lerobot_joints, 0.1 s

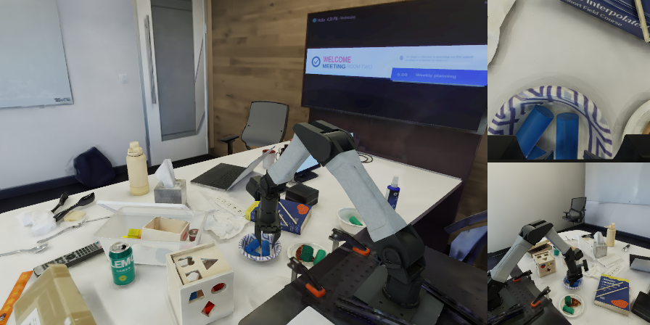R joints -8 140 85 -22 11 37, 427 -63 44, 19 -21 -96, -72 -70 1, 36. Camera -100 571 642, 67 -65 -34, -69 -72 3
{"j1.pos": -7.7, "j2.pos": 139.7, "j3.pos": 84.9, "j4.pos": -22.4, "j5.pos": 10.8, "j6.pos": 36.7, "grip.pos": 49}

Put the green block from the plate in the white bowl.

{"j1.pos": -12.5, "j2.pos": 128.8, "j3.pos": 77.8, "j4.pos": -27.6, "j5.pos": 6.0, "j6.pos": 15.5, "grip.pos": 84}
